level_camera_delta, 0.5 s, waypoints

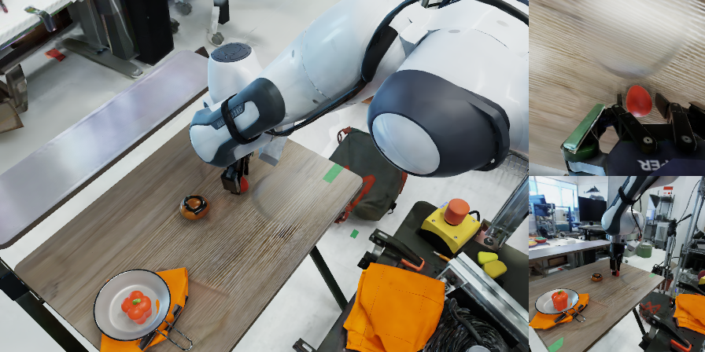R -55 805 649, 0 100 0, -27 0 -96, 55. Camera 830, 0 77 64, 100 0 0

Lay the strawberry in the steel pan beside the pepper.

R500497500500500500445
